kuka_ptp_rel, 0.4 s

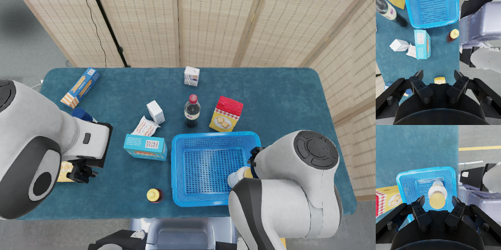R joints 3 -29 6 -160 4 130 50, 346 -192 217, -1 0 -100, -100 -3 1, 75. L joints 1 -40 0 -154 0 114 45, 333 259 308, 0 -1 -100, -100 -2 0, 85. Camera 245 10 848, 36 2 -93, 11 -99 2

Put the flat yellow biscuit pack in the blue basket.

R: PTP_REL {A1 -2.14, A2 -3.10, A3 -1.77, A4 4.21, A5 -1.10, A6 -7.55, A7 -2.86}
R: GRIP(84.9)
L: PTP_REL {A1 3.99, A2 0.16, A3 4.75, A4 -6.24, A5 3.33, A6 9.25, A7 4.36}
